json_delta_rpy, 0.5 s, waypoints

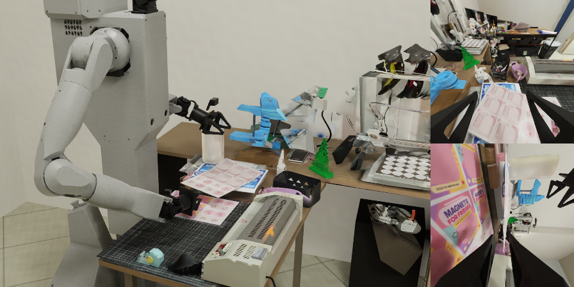R 290 11 58, 24 96 -13, 5 12 99, 29. L 319 240 265, 93 -3 -37, -3 -100 1, 89. Camera 955 -1659 933, -32 88 -34, 94 34 0

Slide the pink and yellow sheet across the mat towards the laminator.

{"right": {"position": {"x": -10.5, "y": -18.8, "z": -14.6}, "rotation": {"roll": -23.4, "pitch": 6.5, "yaw": -18.2}, "grip": 0.33}, "left": {"position": {"x": -0.7, "y": -0.2, "z": 0.1}, "rotation": {"roll": 0.0, "pitch": 0.1, "yaw": -0.2}}}
